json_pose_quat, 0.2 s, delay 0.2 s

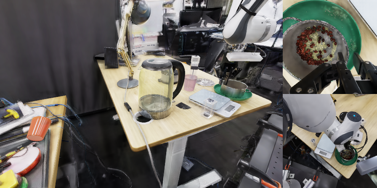R 424 -259 69, 1 0 -100, 72 70 0, 24. Camera 216 525 388, 65 -58 -49, -67 -74 -1
{"arm": {"position": [0.424, -0.259, 0.069], "rotation": [0.004, 0.390, 0.921, 0.000], "gripper": 0.024}}

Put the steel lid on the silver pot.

{"arm": {"position": [0.482, -0.294, 0.102], "rotation": [0.001, 0.401, 0.916, -0.003]}}
